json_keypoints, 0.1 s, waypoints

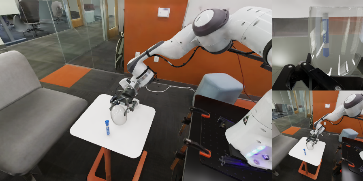R 559 46 95, -2 99 -15, -100 -2 2, 82. Camera 309 429 593, 29 -74 -61, -91 -41 6
{"arm": {"points": [561.3, -72.4, 112.8, 609.4, 47.3, 93.9, 507.6, 45.2, 95.8]}}

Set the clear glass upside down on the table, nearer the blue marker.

{"arm": {"points": [558.1, -72.8, 102.9, 589.3, 45.1, 81.1, 527.7, 45.3, 80.8]}}
